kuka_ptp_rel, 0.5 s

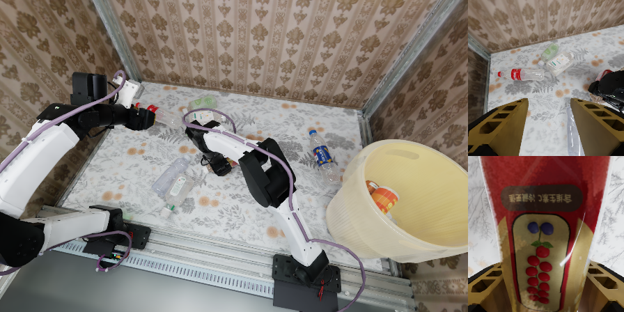R joints 50 134 108 -60 15 100, 319 33 20, 23 -12 -97, -74 -66 -10, 59. L joints -2 63 61 -39 12 11, 328 275 244, 73 -19 -66, -25 -97 0, 61. Camera -92 -100 751, 53 10 -84, 19 -98 0

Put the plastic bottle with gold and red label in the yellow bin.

R: PTP_REL {A1 -0.79, A2 -8.85, A3 0.78, A4 -9.34, A5 0.95, A6 0.11}
R: GRIP(18.3)
L: GRIP(61.2)
